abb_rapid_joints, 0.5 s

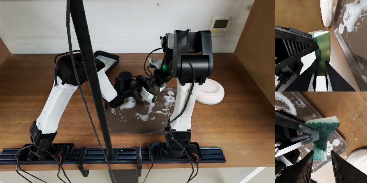R joints 0 98 71 -59 -6 -40, 325 -230 108, 8 10 -99, 67 -74 -3, 43. L joints -51 130 56 68 4 100, 349 -184 101, 59 -80 -11, 5 17 -98, 17. Camera -318 -102 693, 71 -1 -71, -1 -100 0
T_ROB_R: MoveAbsJ [-0.4,97.9,70.7,-58.7,-5.8,-40.3], vmax, fine, tool0;
T_ROB_R: g_MoveTo 43.4;
T_ROB_L: MoveAbsJ [-51.0,130.2,56.4,68.1,3.5,100.2], vmax, fine, tool0;
T_ROB_L: g_MoveTo 17.3;

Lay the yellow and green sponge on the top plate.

T_ROB_R: MoveAbsJ [-0.5,99.1,71.6,-58.9,-7.4,-49.0], vmax, fine, tool0;
T_ROB_R: g_MoveTo 75.9;
T_ROB_L: MoveAbsJ [-51.0,130.1,56.7,69.0,3.3,99.8], vmax, fine, tool0;
T_ROB_L: g_MoveTo 0.0;
